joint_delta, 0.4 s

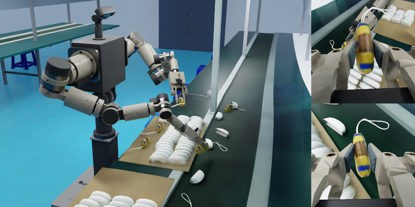R joints 156 -106 74 33 33 -60 141, 633 -144 78, 43 58 -69, 83 -56 4, 24. L joints -133 -103 151 -94 -23 70 -19, 488 -38 256, 37 -70 -60, -86 -50 5, 27. Camera 948 -1674 861, -32 88 -34, 94 34 0

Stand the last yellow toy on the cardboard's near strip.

R500500500500500500500476 L499502507490503502503473
